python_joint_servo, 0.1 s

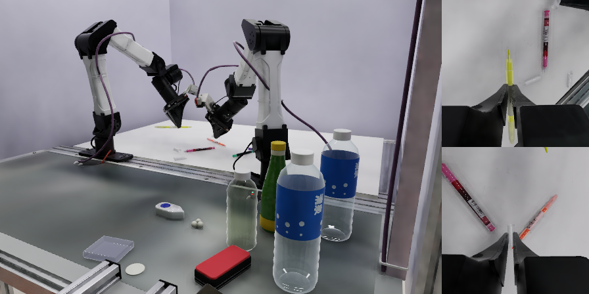R joints 42 99 52 1 -28 -64, 281 21 58, 13 76 -64, 85 25 47, 9. L joints -14 83 53 -39 29 16, 259 169 88, 20 -55 -81, -61 -72 33, 9. Camera -770 -561 325, 85 45 -26, 47 -88 0
right.servo_j([0.731, 1.727, 0.904, 0.022, -0.496, -1.124])
right.gripper.move(0.009)
left.servo_j([-0.242, 1.441, 0.930, -0.685, 0.503, 0.281])
left.gripper.move(0.009)

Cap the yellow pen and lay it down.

right.servo_j([0.701, 1.855, 1.000, 0.286, -0.658, -1.541])
right.gripper.move(0.000)
left.servo_j([-0.233, 1.435, 0.985, -0.712, 0.567, 0.332])
left.gripper.move(0.000)
